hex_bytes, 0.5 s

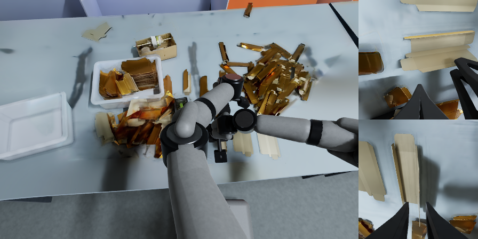R 160 701 265, 22 95 21, -97 23 -1, 20. L 154 680 332, 0 95 -30, 0 -30 -95, 0. Camera 757, 0 90 43, 100 0 0

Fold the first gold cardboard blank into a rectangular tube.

8068028317F6801802C5C800800800800800800FFF
